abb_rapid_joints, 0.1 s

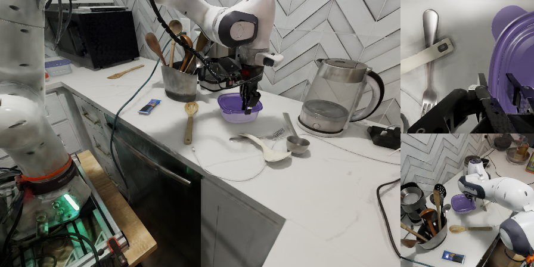R joints -10 19 -13 -101 6 121 7, 604 -236 69, 0 0 -100, 53 85 0, 24. Camera 48 -600 413, 55 61 -58, 74 -67 0
MoveAbsJ [-9.5,19.4,-13.4,-100.8,5.7,121.0,6.8], vmax, fine, tool0;
g_MoveTo 24.0;

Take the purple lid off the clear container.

MoveAbsJ [-9.3,19.8,-13.5,-100.0,5.3,120.5,7.3], vmax, fine, tool0;
g_MoveTo 0.2;
